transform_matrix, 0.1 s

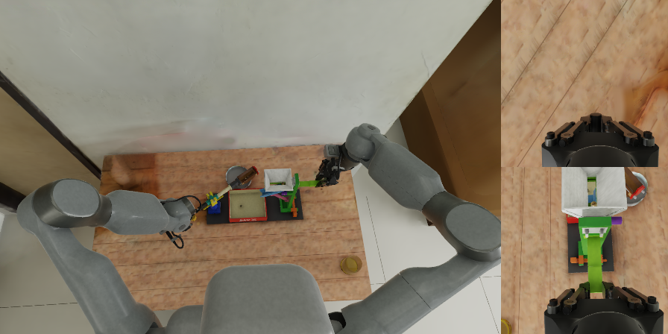R 493 -276 216, 0 25 -97, 100 0 0, 20. L 410 224 86, 19 13 -97, 78 58 23, 16. Camera 48 -18 1272, 44 -2 -90, -4 -100 0
right matrix: -0.004 1.000 -0.002 0.493 0.969 0.005 0.247 -0.276 0.247 -0.001 -0.969 0.216; gripper: 0.020
left matrix: -0.593 0.783 0.187 0.410 0.805 0.579 0.128 0.224 -0.008 0.227 -0.974 0.086; gripper: 0.016

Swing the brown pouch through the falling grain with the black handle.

right matrix: -0.004 1.000 -0.002 0.493 0.969 0.005 0.248 -0.276 0.248 -0.001 -0.969 0.216; gripper: 0.000
left matrix: -0.638 0.749 0.181 0.402 0.770 0.622 0.138 0.218 -0.009 0.228 -0.974 0.086; gripper: 0.000
